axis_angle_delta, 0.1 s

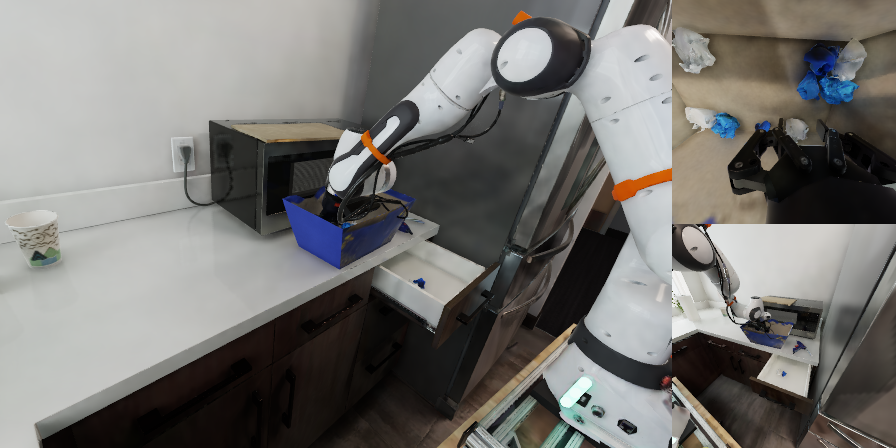R 676 128 29, 21 5 -98, -24 97 0, 62. Camera -27 661 496, 70 -57 -43, -58 -80 13

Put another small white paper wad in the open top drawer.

position: 1.5 0.3 -1.1; rotation: 0.49 -0.87 0.01 1.4; gripper: 6.2
